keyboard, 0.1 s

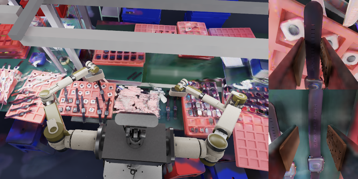R 395 1316 619, 0 100 0, 100 0 -8, 38. L -316 1250 736, 7 100 2, 94 -7 34, 19. Camera 1357, 1 88 47, 100 -1 0

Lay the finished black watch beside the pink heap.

R> a3 r1 L> r1 w1 x6
